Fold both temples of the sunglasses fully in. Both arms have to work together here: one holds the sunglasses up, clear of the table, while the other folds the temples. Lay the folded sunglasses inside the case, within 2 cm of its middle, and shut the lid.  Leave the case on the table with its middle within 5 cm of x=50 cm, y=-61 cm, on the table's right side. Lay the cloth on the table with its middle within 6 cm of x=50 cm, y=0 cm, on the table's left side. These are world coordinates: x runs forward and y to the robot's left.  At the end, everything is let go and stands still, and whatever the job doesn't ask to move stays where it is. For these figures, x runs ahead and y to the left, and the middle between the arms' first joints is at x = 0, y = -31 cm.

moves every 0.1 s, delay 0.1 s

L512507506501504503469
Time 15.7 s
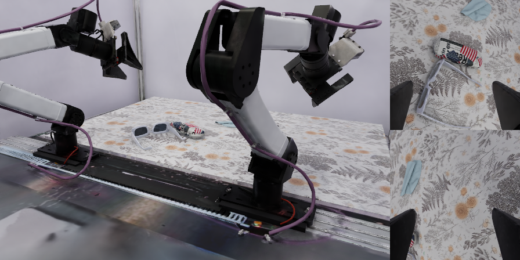C520 R578546456540551576550558435087 L447540504570536561571457444087

L525513511502508506469
L536518517503511508477
L531512515504510506500
L531505517507510504500
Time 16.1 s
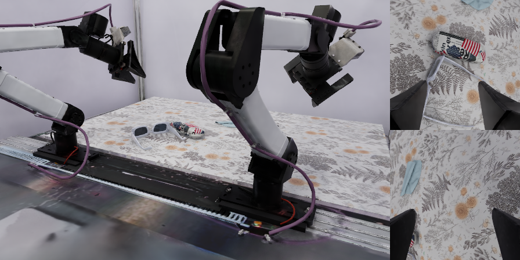C520 R578546456540551576550558435087 L453547506571545554570459442056

L533501518509511503500
L541500520511513503500
L535496516510512501500
L537492517511512501500
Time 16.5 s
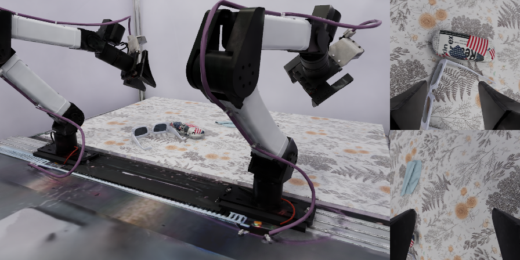C520 R578546456540551576550558435087 L459554510571551549569465437056

L539485519512513499500
L547486522512516500500
L540487517510513499500
L539490516510514500500
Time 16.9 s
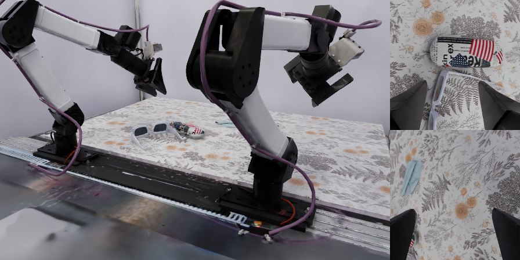C520 R578546456540551576550558435087 L469561516571557541564472429056

L541489516510515499500
L549491520510516501500
L540491516509514500500
L540493514508514500500
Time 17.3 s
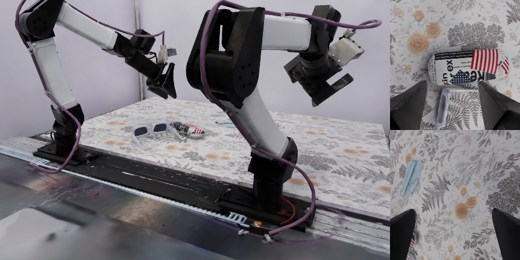C520 R578546456540551576550558435087 L477565520571560536559477422056

L541493515508515500500
L548496519508516502500
L540496513507514501500
L538499511506514502500
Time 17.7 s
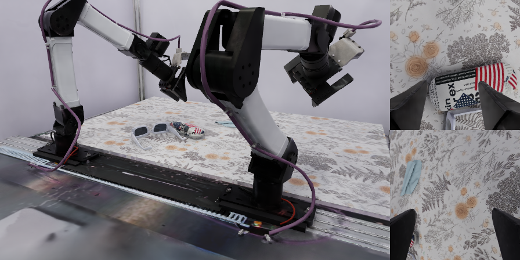C520 R578546456540551576550558435087 L489569527571564529550483415056

L538500511506515503500
L545502515505517504500
L536502509504514504500
L533506506503515505500
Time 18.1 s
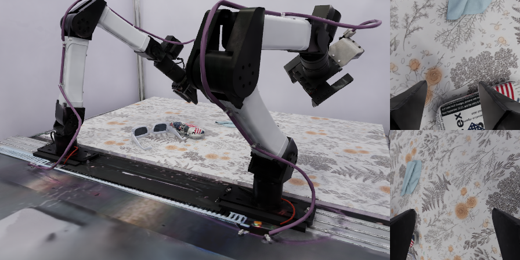C520 R578546456540551576550558435087 L499573533571567524541489410056

L533506506503515506500
L540506510503516506500
L533506506503514505500
L526507501501513505500
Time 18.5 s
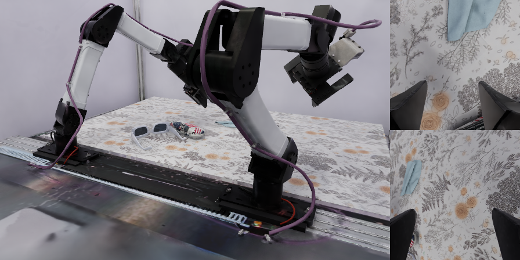C520 R578546456540551576550558435087 L508576538569570519533493406056

L522504499501512505500
L524500501501511503500
L522500500501510503500
L517501497500509503500
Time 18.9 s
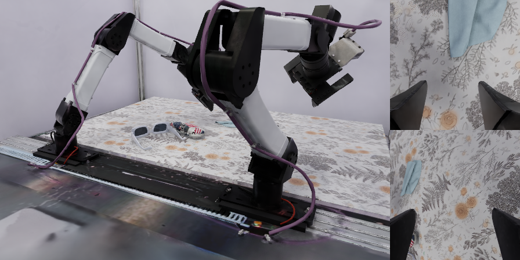C520 R578546456540551576550558435087 L515581541565574514525497403056

L515500496500508502500
L513498496500508501500
L513497495500507501500
L514496496500507500500
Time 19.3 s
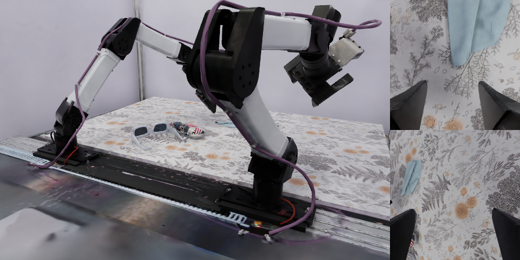C520 R578546456540551576550558435087 L518583543563577512521498402056

L515496496500507500500
L512496494499506500500
L510495493499506499500
L507494492499505499500
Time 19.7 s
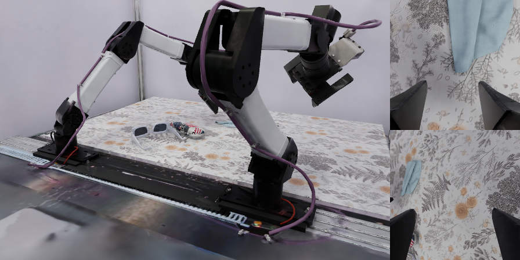C520 R578546456540551576550558435087 L520584544562578511519499402056

L508493492499505498500
L508492493499504498500
L509492493500504498500
L508492494500503498500
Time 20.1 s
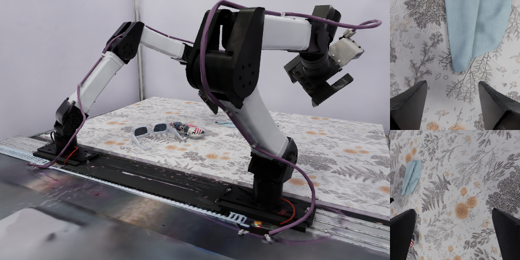C520 R578546456540551576550558435087 L520584543561578509517498402056

L505495495500503498500
L502499497
hold
L499500502
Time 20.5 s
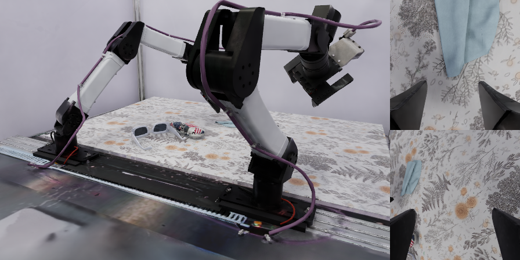C520 R578546456540551576550558435087 L523582541563577507514498401056

L498500502
L498500502
L498500502
L498500502
L499500502
hold
L504510501
L508518501
L511524501
L509529502
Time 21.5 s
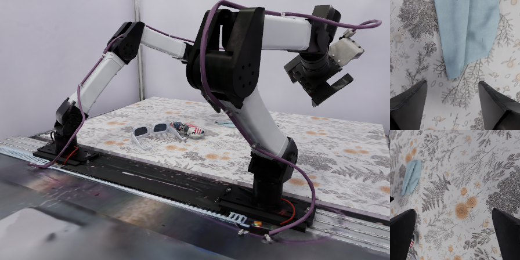C520 R578546456540551576550558435087 L523583542564577507513498401056

L507527500
L506521499
L505514499
L504514499
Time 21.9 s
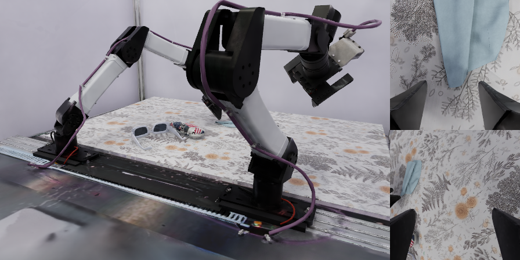C520 R578546456540551576550558435087 L524590542563577506513497401056

L504515498
L502518497
L502519497
L502519497
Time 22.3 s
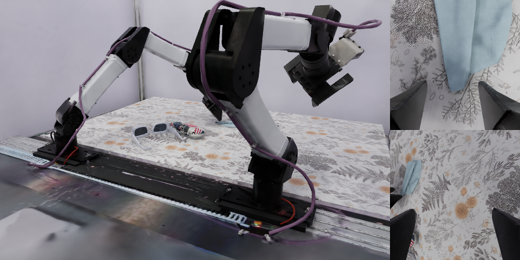C520 R578546456540551576550558435087 L524591543564576507513498401056

L503515497
L503512498
L503510497
L502509497
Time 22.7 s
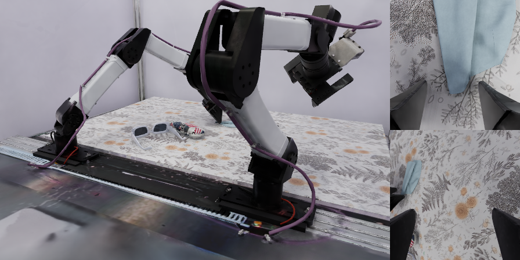C520 R578546456540551576550558435087 L524593543564577507513498401056

L502509497
L502509497
L501509497
L500507498
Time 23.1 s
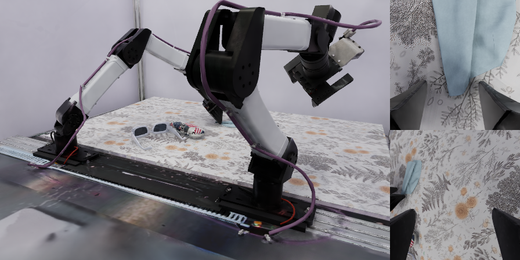C520 R578546456540551576550558435087 L525594542564576507513498401056

L500503499
hold
hold
hold
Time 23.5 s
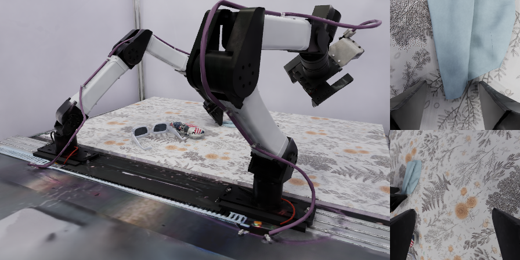C520 R578546456540551576550558435087 L525595542564577507513498401056

R500500500500500500490 L499500501499499501460
R500500500500500500490 L499500500500499501460
R500500500500500500492 L499500500499499501460
L499500499499500501478
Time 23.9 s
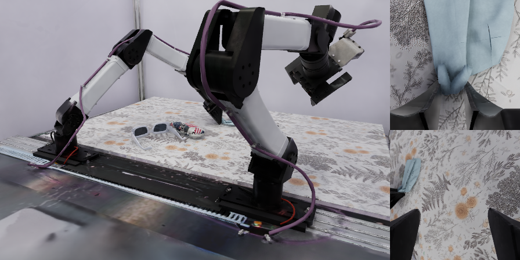C520 R578546456540551576550558435078 L525595542564577508514498401023

L499500499499500501478
L499500499499500501478
hold
hold
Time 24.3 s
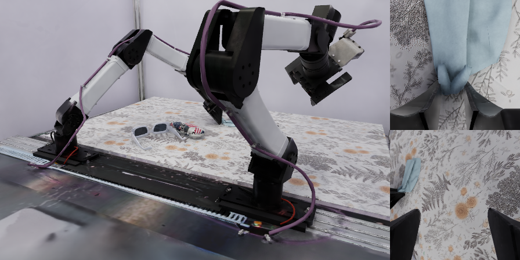C520 R578546456540551576550558435078 L525595542564577508514498401023

hold
hold
L496485502500500498490
L493471505501500496490
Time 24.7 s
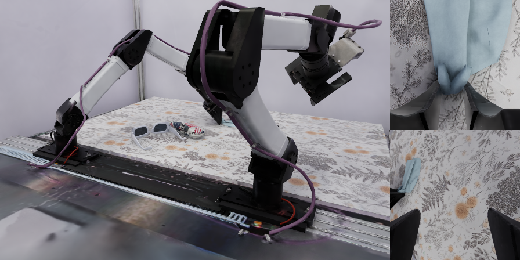C520 R578546456540551576550558435078 L525596542563577507514498401023

L491462506501500495490
R490503507500494498500 L488448507501500493490
R480507514499489496500 L487435509502501490490
R476509518499486494500 L489427511504501488490
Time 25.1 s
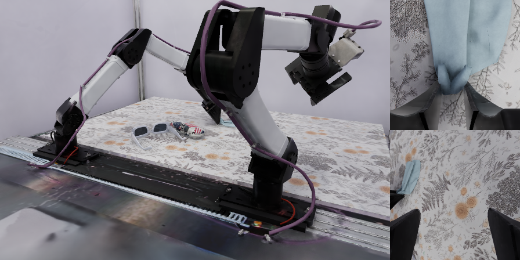C520 R577546456538552577551558436078 L523594542562578506515496401023

R473508522500483492500 L490422512505501486490
R475505523501483490500 L489424510504502487490
R480502522502485489500 L490433507504502488490
R477504524501484489500 L483437511504501489490
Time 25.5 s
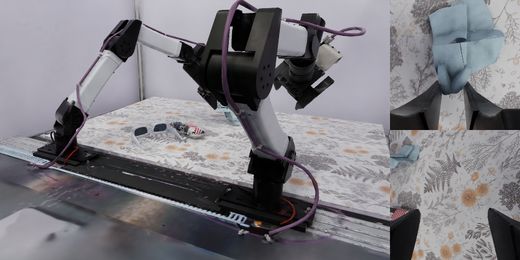C520 R565550462525552581563555445078 L520580545567574508516496401023

R475506526502483488500 L478435516505500488490
R481504522502486489500 L481440514505500489490
R480504523502485489500 L473447518506499490490
R481503524503485489500 L468457518505498491490
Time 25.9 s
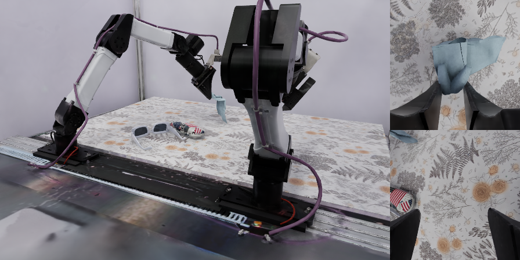C520 R556554467514552584575550457078 L515571548570571509519494402023

R481502523503486489500 L468466516505499493490
R478503523503485490500 L464472519505498493490
R480502522503486490500 L462474522506497493490
R479503524503485490500 L460476522506497494490
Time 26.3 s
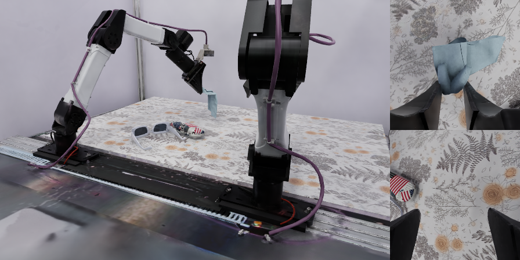C520 R548557472504552585583545468078 L506567554570570513524494403023

R477504525503484490500 L460474525508496493490
R476502526504483490500 L461472527509496492490
R476498526505483490500 L461473526510497493490
R483492522506488492500 L475471519510499493490
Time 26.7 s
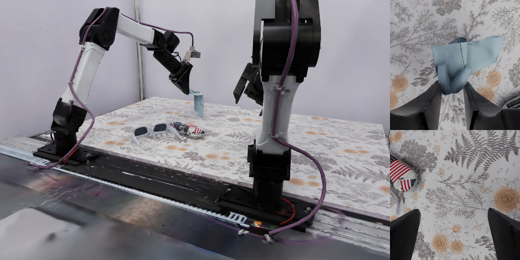C520 R540563477493555583591538482078 L490569560568571517533491406023

R482489523507487492500 L475472520510499493490
R480486526508486493500 L473473520510499493490
R475487530508483492500 L466475522510498493490
R480485526508486494500 L473474519510499493490
